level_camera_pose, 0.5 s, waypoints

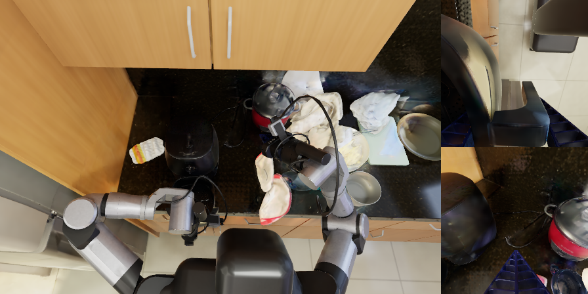R 147 841 463, -51 51 69, 80 0 60, 0. L -116 1038 154, 6 100 -5, 4 -5 -100, 69. Camera 1122, -1 90 44, 100 1 0
R537710366449551569580500560000 L471760288506600495504495400069

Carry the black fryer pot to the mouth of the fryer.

R525709367443551565575500566000 L471760300507600501505501400028
